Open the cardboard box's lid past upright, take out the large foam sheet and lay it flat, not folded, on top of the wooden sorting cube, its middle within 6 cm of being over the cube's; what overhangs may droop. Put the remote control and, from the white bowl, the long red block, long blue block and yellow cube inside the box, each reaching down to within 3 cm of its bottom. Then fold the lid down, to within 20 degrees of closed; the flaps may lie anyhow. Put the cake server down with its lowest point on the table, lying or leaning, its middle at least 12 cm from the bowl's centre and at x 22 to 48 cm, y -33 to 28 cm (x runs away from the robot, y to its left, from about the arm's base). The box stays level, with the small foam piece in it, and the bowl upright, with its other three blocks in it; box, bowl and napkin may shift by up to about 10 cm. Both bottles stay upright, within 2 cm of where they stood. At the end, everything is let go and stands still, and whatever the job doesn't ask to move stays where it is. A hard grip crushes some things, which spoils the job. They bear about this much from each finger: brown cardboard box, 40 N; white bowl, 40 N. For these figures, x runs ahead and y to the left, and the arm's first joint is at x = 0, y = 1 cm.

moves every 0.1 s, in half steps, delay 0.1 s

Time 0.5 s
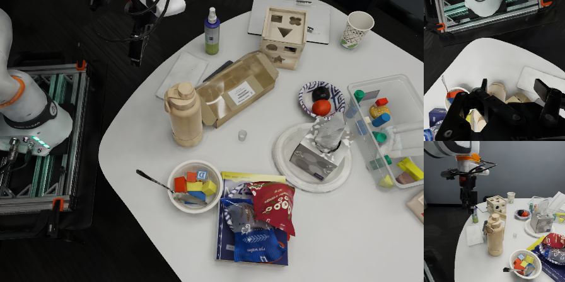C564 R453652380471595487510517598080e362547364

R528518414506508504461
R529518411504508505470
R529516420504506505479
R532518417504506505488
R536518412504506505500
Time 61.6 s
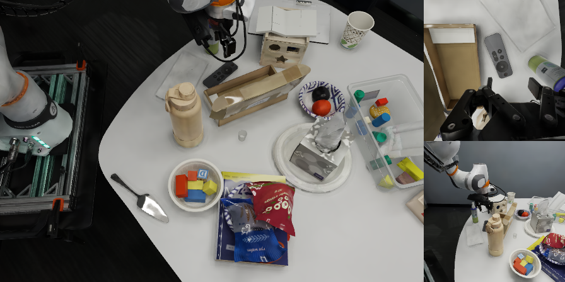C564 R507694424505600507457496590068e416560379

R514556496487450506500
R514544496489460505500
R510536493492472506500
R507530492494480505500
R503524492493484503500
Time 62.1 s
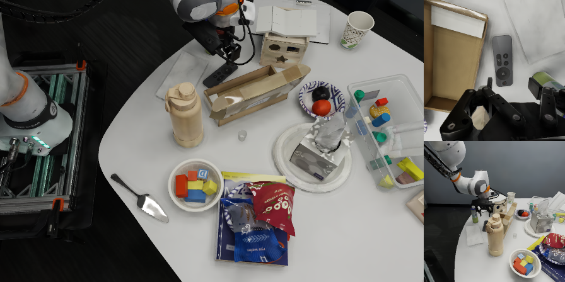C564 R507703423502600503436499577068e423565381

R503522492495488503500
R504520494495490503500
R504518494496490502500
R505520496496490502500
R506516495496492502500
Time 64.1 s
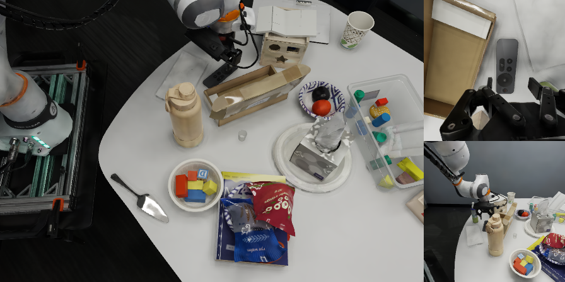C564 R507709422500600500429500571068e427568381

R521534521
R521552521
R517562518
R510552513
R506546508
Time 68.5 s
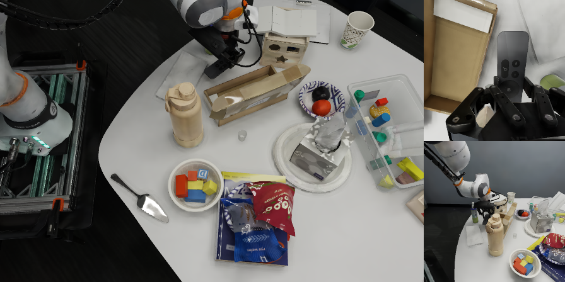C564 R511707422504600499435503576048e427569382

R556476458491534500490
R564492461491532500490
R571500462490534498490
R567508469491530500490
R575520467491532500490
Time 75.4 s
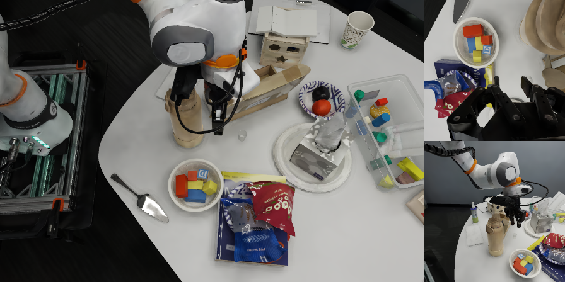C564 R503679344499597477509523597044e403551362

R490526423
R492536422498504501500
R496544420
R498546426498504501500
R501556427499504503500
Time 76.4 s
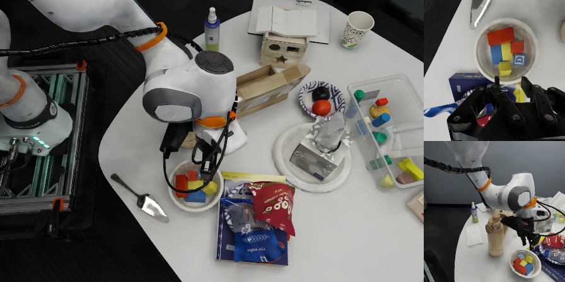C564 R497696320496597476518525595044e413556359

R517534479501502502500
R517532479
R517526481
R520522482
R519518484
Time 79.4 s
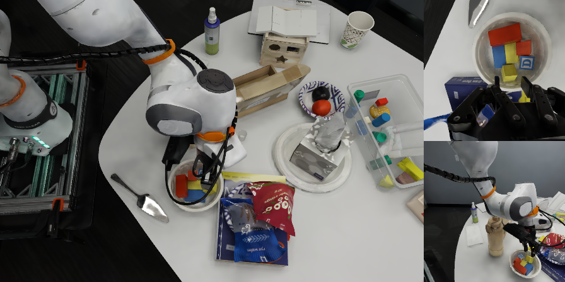C564 R497703317496597476518524595044e419559359

R499504503502504472500
R490506507503504468500
R485502509502504477500
R484498512502504486500
R489492514501502493500
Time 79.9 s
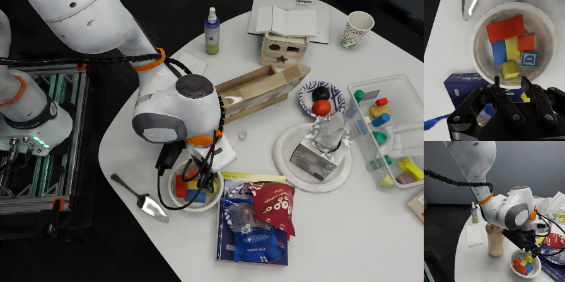C564 R498705316509597477522521595044e419559358

R493488512
R499500507
R504514500
R505526496
R505536491
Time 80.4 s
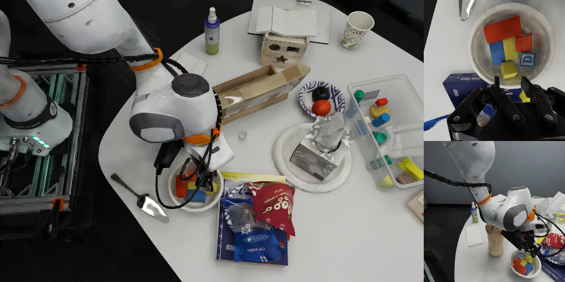C564 R499705317511597477523520595044e419559359

R505536491
R506536493
R510534493
R513532494
R513528494
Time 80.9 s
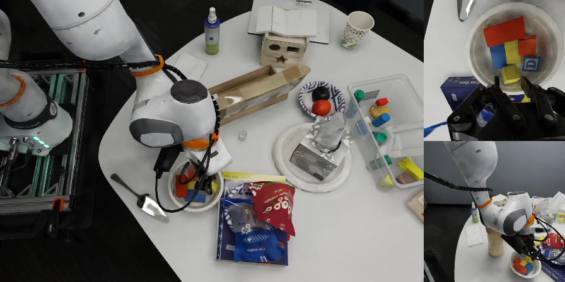C564 R498709316511597476523521595044e422561358

R514522496
R512516497
R513512499
R511512499
R506512499
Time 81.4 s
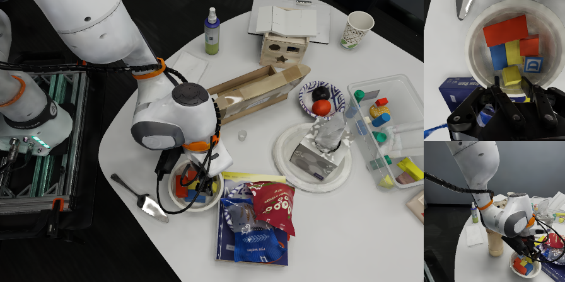C564 R498711315511597476523521595044e424562358

R500510500
R495508503
R492506506
R492504506
R492504506
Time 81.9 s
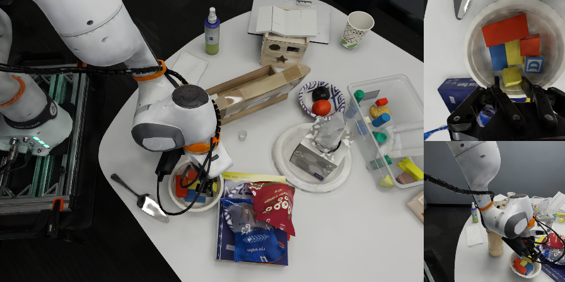C564 R498712315511597477524520595044e424563358

R492504506502500499461
R492504506500500500461
R493504503500500500464
R493504503500500500473
R493504503500500500476
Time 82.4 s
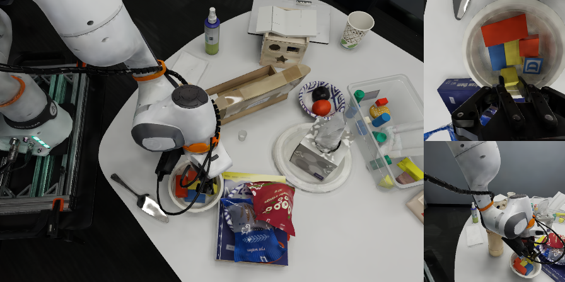C564 R498712315511597477524520595029e424563358

R493504503500500500476
R492504502500500500476
R492502502
R492502502
R494502501
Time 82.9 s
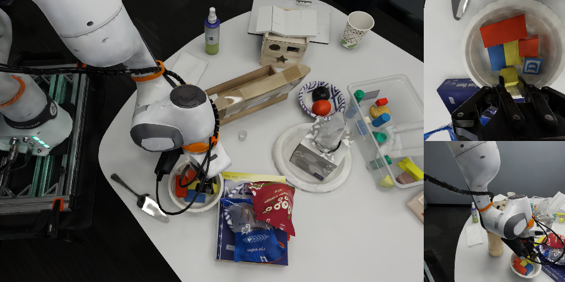C564 R498712316512596477524520595029e424563358

R494502501
R494502501
R494502501
R494502501
R494502501
R494502501
R494502501
R489480505
R482458509
R483418519503500501490
R487378528504502500490
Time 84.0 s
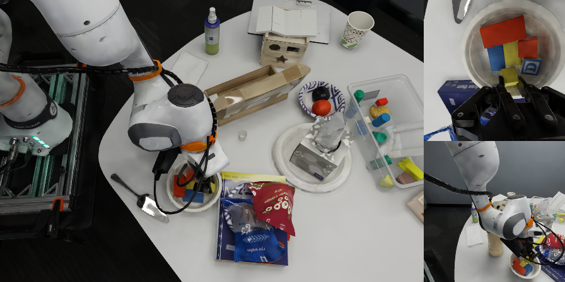C564 R496712316512597477524520595029e422561358

R500350551509502496490
R505338573512504492490
R507350590513504490490
R507366600514504491490
R512384609514504491490
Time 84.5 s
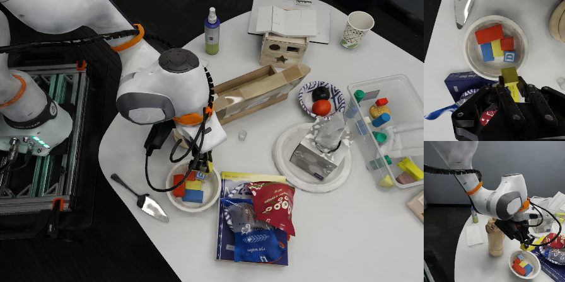C564 R495691327513597481526515595029e404552357

R519398611512504492490
R526412607512506492490
R530424601513506494490
R531436585511506495490
R536442582511504495490
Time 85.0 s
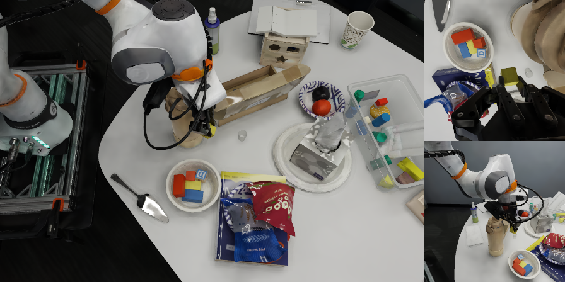C564 R497678346516598487528508596029e391548358

R545444583511504495490
R546448580511504495490
R553452585511506495490
R557456588511506495490
R557460584509506496490
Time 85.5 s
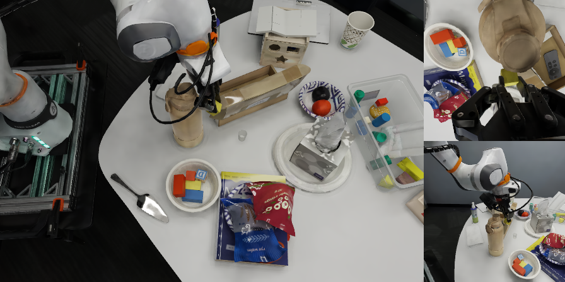C564 R501673360519598492530502595029e390548359

R564468585508504498490
R570476588508504498490
R570482584506504499490
R576490586
R579494589
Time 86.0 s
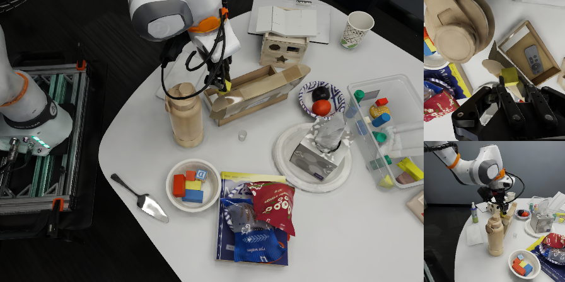C564 R508671375521598495532498595029e394548363

R578496585
R582502585
R585508586
R582510581
R585518582
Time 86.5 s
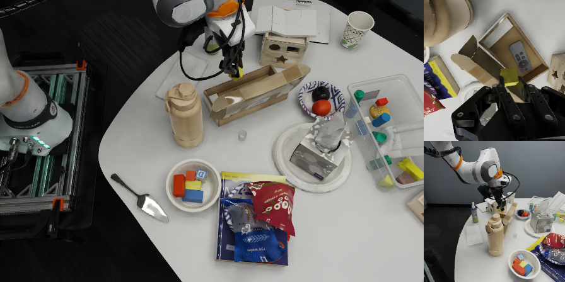C564 R517674388521598495532498595029e404552369

R587524581
R584524575
R585532573
R585540573
R582540567
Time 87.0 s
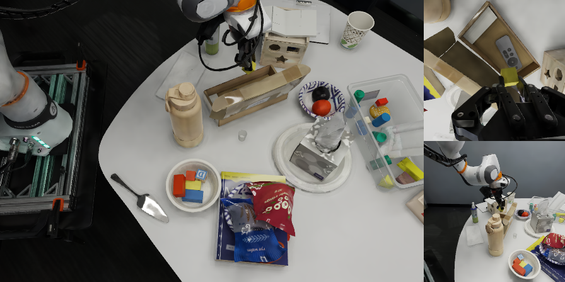C564 R527681398521598495532498595029e415558376

R581550564
R581558559
R576556553
R570564546505500497490
R567572539507500497490
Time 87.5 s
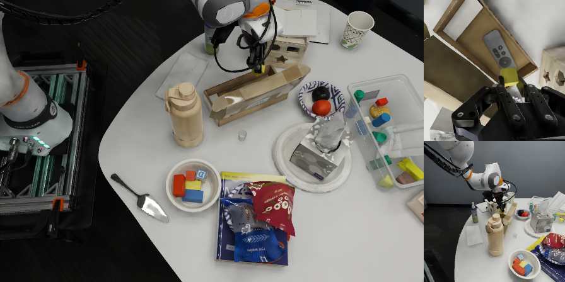C564 R535693405519598494533500595029e426568382

R562564533507500497490
R555556527507500497490
R550548523506500495490
R547542520508500494490
R544538519509500496490
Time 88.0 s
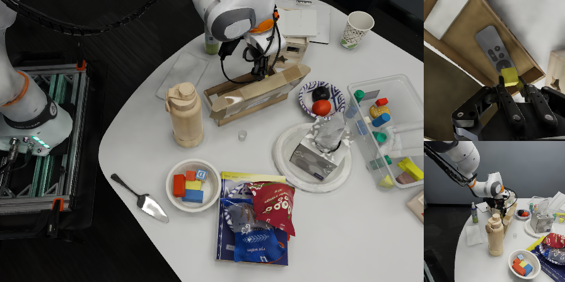C564 R540707406519598493532500595029e434577385

R541526521507500497490
R539522522507500497490
R539516522507500497490
R537514522509500496490
R537512522509500496490
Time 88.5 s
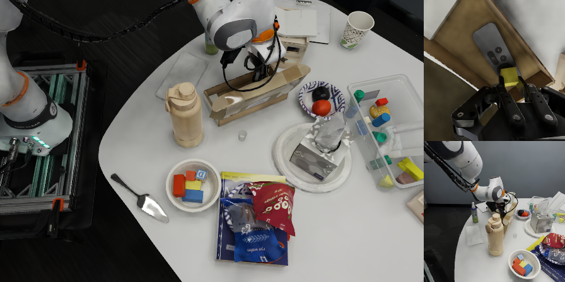C564 R541714405519598493533501595029e437581386

R534506521509500496490
R533500522506500495490
R531498523507500497490
R529498524507500497490
R529498524507500497490
R524498522507500497490
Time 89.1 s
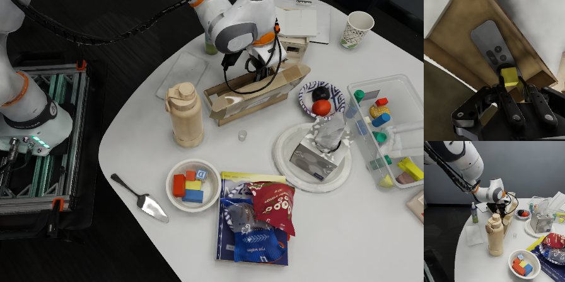C564 R542715405519598494533500594029e439583386

R517498517505498497490
R506496508
R500496504
R499498503504498498514
R499498503504498498511
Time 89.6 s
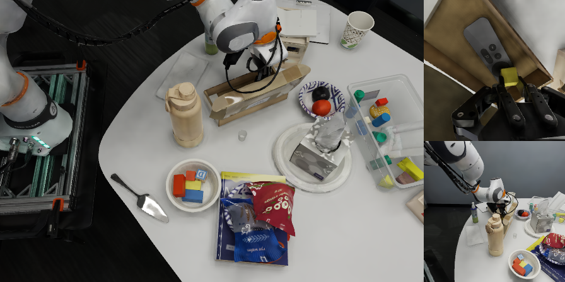C564 R544716407520598495534498594029e439584386

R497498504502498499511
R497498504
R497496504
R497494504
R496494502
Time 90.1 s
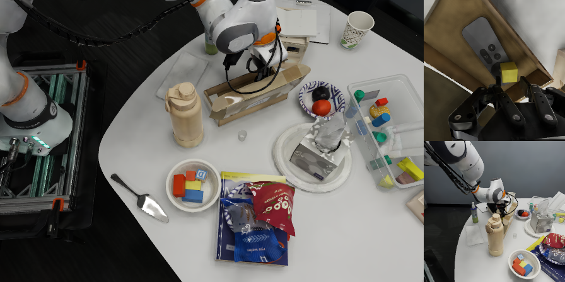C564 R544716407521598496534497594040e439584386

R496494500
R496496500
R496494500
R497494499
R497494499
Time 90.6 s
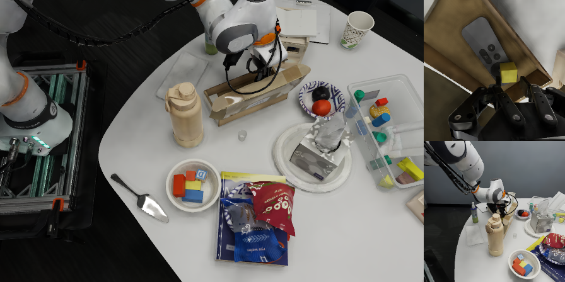C564 R544716407521598496533497594040e439584386

R497494499
R497496499
hold
hold
hold
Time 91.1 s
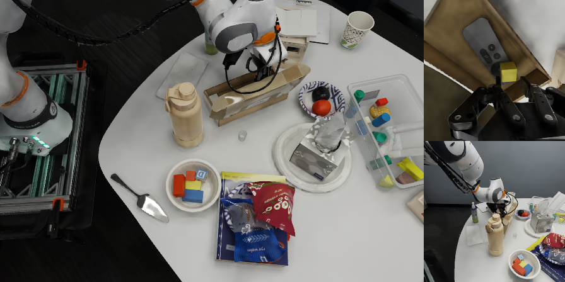C564 R544715407521598496533497594040e439583386

hold
R492480502
R483460501
R478422506
R473392508
R461368501
R451354494
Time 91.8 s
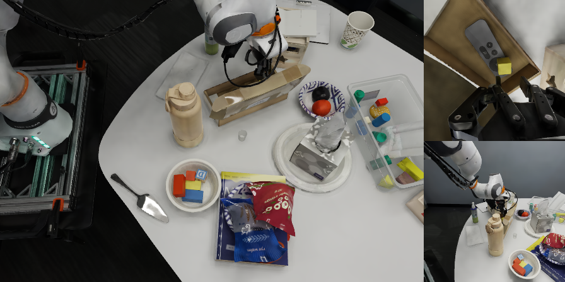C564 R543705408522598498533495594040e434577384

R436358473496498506532
R425366453496498506532
R418388433495494513529
R414408416495492518520
R422432409497492521512
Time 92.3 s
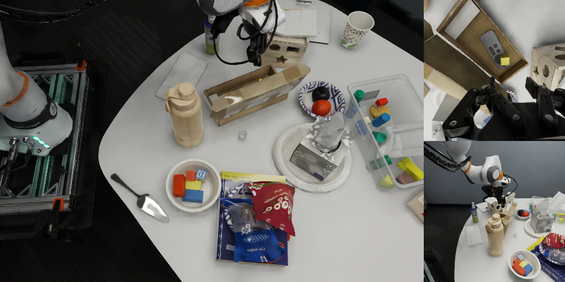C564 R533680404518598498531496595064e420562378

R430450412499492521500
R444468429500494518500
R448478432500494518500
R449484429500492518500
R456488435501494515500
